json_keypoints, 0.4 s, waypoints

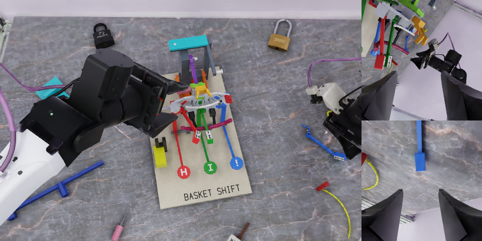R 310 -395 72, -11 9 -99, 73 -67 -15, 48. L 323 26 275, 57 -49 -66, 59 -31 74, 60. Camera 5 6 868, 42 1 -91, 0 -100 -1
{"right": {"points": [323.6, -405.5, 190.5, 284.9, -371.7, 76.8, 334.8, -417.4, 66.8]}, "left": {"points": [255.0, 84.4, 354.0, 347.0, 13.4, 304.3, 299.8, 38.2, 245.2]}}

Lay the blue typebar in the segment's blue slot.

{"right": {"points": [322.7, -406.3, 169.7, 283.1, -369.1, 57.5, 332.6, -413.1, 45.7]}, "left": {"points": [255.1, 84.3, 354.2, 347.2, 13.2, 304.6, 300.0, 38.1, 245.4]}}
